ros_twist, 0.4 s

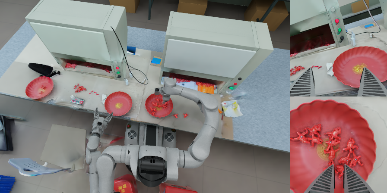R 525 -90 66, 5 1 -100, 100 -8 5, 21. L 361 391 147, 92 3 -38, -10 -95 -30, 119. Camera -118 33 1321, 48 3 -88, 8 -100 0

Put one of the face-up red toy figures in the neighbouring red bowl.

right_twist: {linear: {x: -0.023, y: -0.002, z: -0.017}, angular: {x: 0.00, y: 0.06, z: -0.25}}
right_gripper: {position: 0.022}
left_twist: {linear: {x: 0.000, y: 0.000, z: 0.000}, angular: {x: 0.00, y: 0.00, z: 0.00}}
left_gripper: {position: 0.119}
